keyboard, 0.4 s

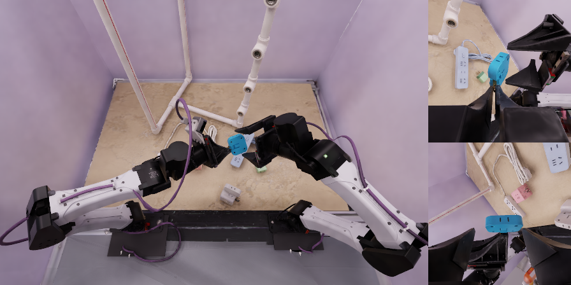R 99 578 319, -47 66 59, 30 75 -59, 84. L 41 593 301, 75 19 63, 59 -62 -52, 6. Camera 855, 0 88 48, 100 0 0

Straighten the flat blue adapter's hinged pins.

R> r1 k4 q10 j8 L> a3 f2 w4 i4 e10 l7 x6
